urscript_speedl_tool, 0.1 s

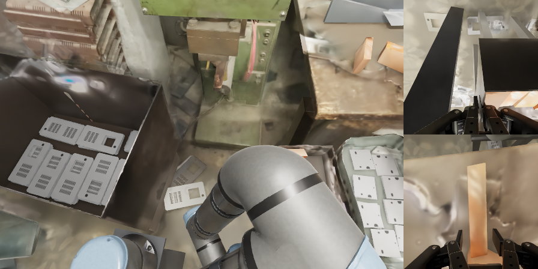R 756 706 601, 0 100 0, -99 0 17, 52. L 250 860 -10, 65 76 -1, 1 0 100, 6. Camera 762, -6 88 47, 100 7 0

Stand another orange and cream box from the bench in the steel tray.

speedl(in_tool([-0.001, -0.001, -0.009, 0.01, 0.00, -0.06]), a=5) # right
rq_move(221) # right
speedl(in_tool([0.000, 0.000, 0.000, 0.00, 0.00, 0.00]), a=5) # left
rq_move(255) # left
